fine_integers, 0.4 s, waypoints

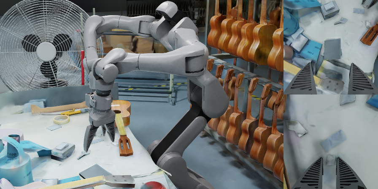R 365 -121 18, -1 0 -100, 95 -32 -1, 43. L 464 311 187, 6 -16 -98, -94 -34 0, 118. Base. Camera 734 1521 853, -33 -88 -34, -94 35 0
36469,-12094,1754,-25502,-18236,164,4282,46403,31091,18735,24844,-17400,2150,11844,0,0,0

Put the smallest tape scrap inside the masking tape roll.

36618,-12132,1536,-25493,-18259,147,4324,46443,31155,18664,24798,-17444,2067,11844,-17,-6,-10
